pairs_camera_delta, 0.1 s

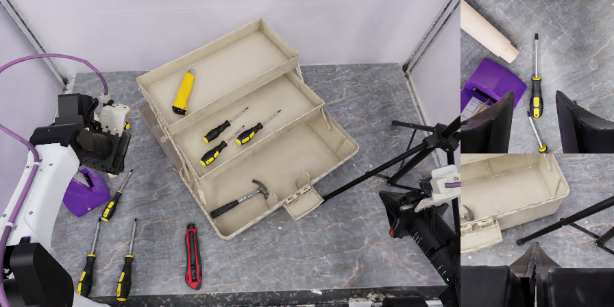R 303 79 623, -25 -67 69, 96 -25 11, 0. L -289 24 792, 8 5 100, 95 30 -9, 41. Camera 842, -1 -45 -89

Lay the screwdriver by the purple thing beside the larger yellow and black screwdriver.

R: position x=+0 y=+0 z=+0 | L: position x=-9 y=+28 z=+23 rotation rx=-6.5 ry=-0.3 rz=-0.2
